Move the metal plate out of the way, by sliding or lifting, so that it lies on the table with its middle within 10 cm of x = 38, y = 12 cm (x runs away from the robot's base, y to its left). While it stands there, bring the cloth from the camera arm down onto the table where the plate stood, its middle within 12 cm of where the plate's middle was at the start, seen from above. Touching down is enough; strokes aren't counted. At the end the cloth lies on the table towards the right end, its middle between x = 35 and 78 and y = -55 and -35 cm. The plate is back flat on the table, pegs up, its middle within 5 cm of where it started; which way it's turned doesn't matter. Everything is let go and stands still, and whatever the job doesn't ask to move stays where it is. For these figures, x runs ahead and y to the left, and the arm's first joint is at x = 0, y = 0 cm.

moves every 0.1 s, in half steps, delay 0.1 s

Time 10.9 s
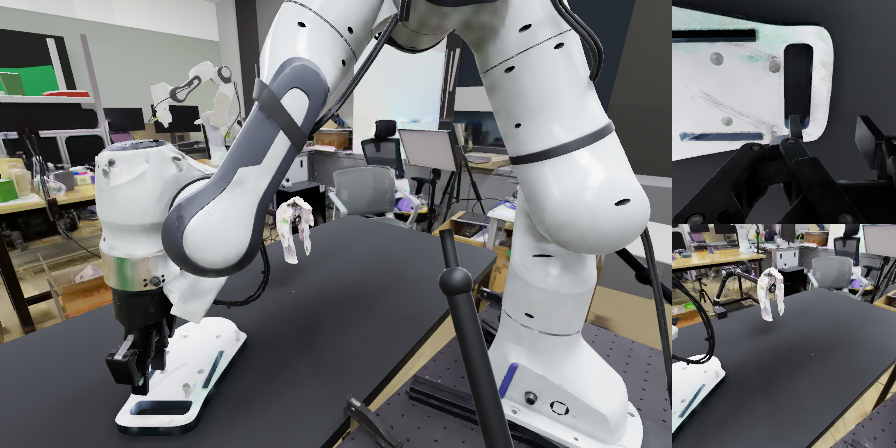C520 R425597344487599501497500400041e527464365

R494500501
hold
hold
R502512498
R505524495
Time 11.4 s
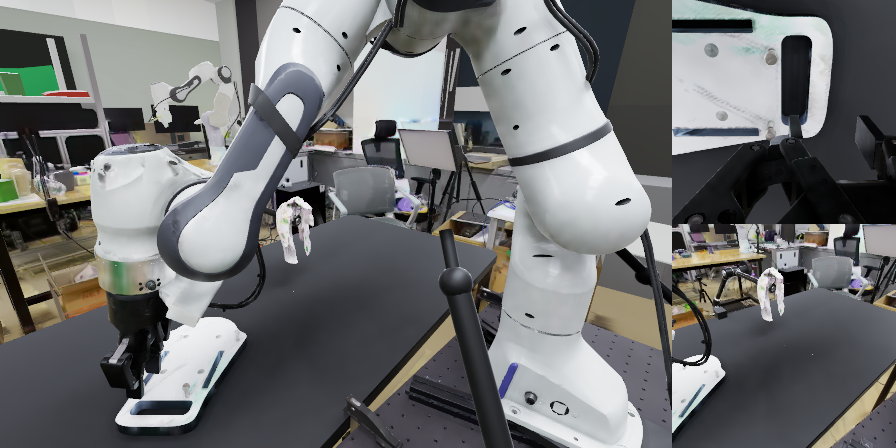C520 R424598344486599500499500400041e525465365

R506550489500502500500
R504564487
R499560492
R492544499
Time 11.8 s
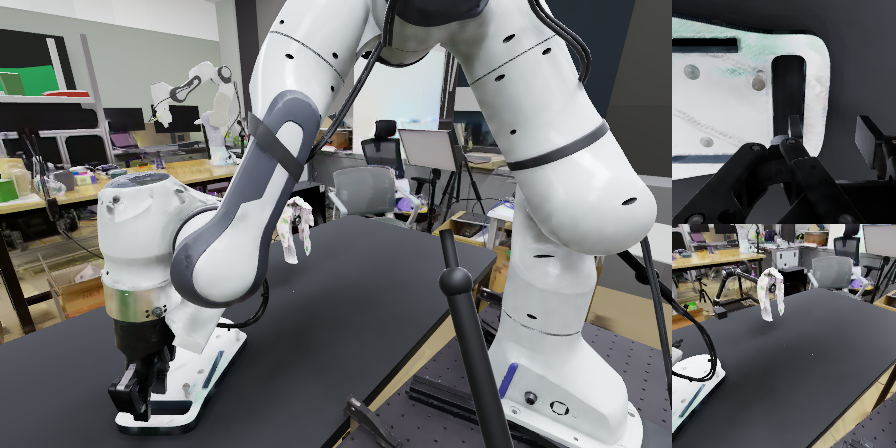C520 R426608341487599500498500400041e521469365

R489534504
R491536503
R492536499
R492530501
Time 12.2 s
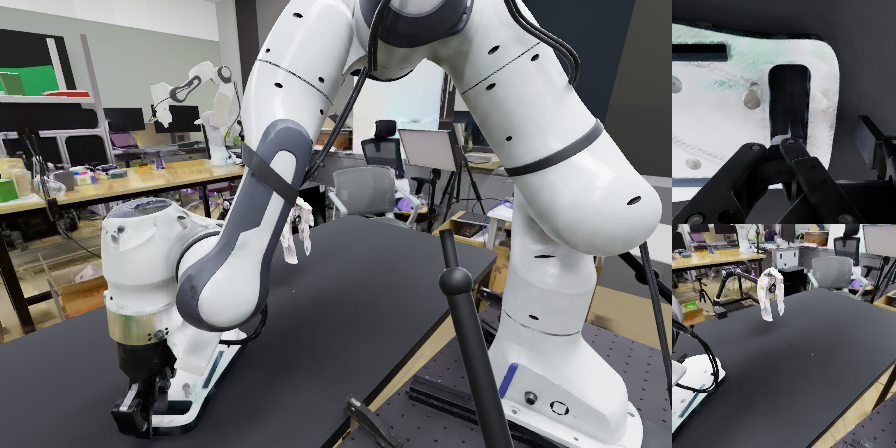C520 R425616341487599500498500400041e516474364

R494516501502502500492
R496508501502502500492
R498500500502500500462
R500498502500500500467
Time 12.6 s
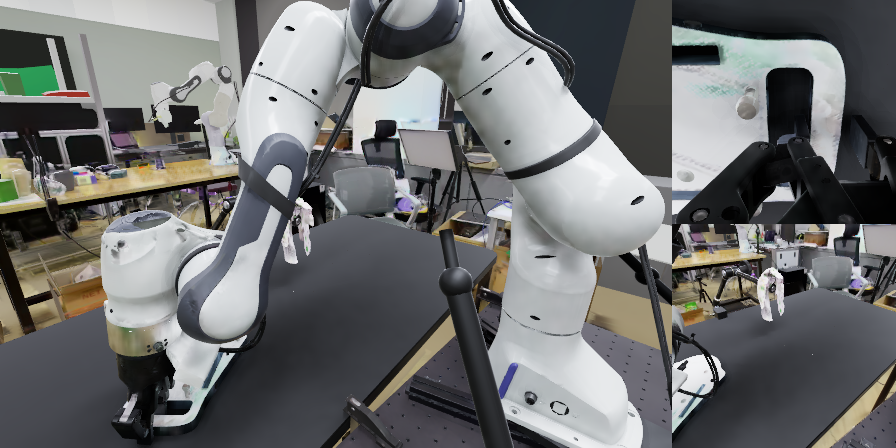C520 R424619341487599501497501400031e514476364

R500498502500500500471
R499498496500500500478
R499498496500500500478
R499498496500500500478
R499498496
R499498496
hold
